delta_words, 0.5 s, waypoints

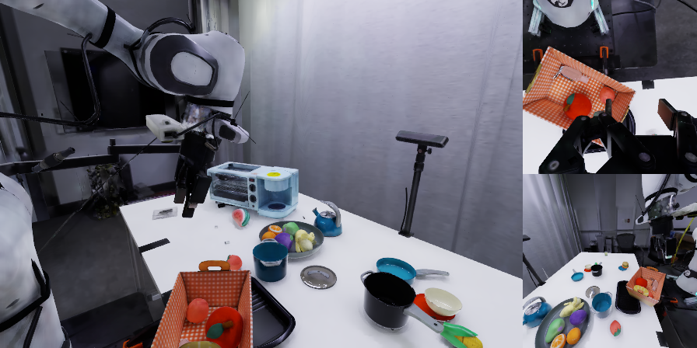R -173 219 525, -33 94 -5, -51 -13 85, 63. Camera 552, -1 27 96, 100 3 0

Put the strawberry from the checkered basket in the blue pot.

R right 34 down 181 near 27 tipaway 3 cw 39 tipleft 5 close 1
